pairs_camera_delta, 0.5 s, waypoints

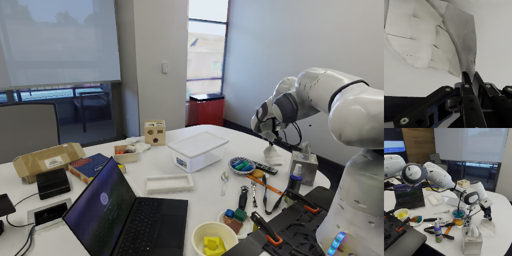R 494 96 1385, 20 72 67, -60 -45 67, 9. Camera 662, 4 -93 -36

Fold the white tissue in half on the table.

position x=+17 y=-2 z=-57 rotation rx=-9.9 ry=+15.2 rz=+8.8 grip=-8
